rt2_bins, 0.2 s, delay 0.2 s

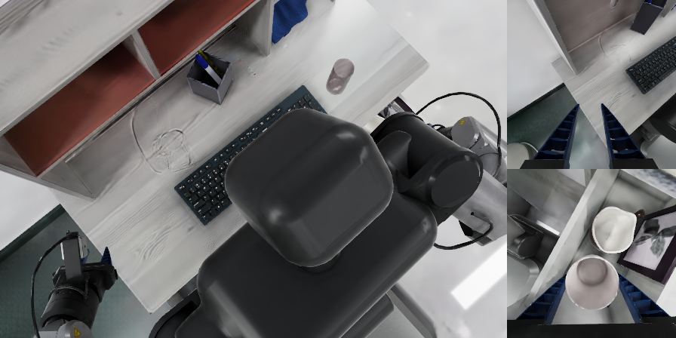R -16 -452 -61, 29 17 -94, 50 -87 0, 81. L 284 320 199, 51 -36 -79, -57 -82 0, 38. Camera 48 69 1246, 14 -12 -98, -66 -75 0

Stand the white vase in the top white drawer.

0 138 128 127 128 128 128 154 128 128 128 128 128 128 159
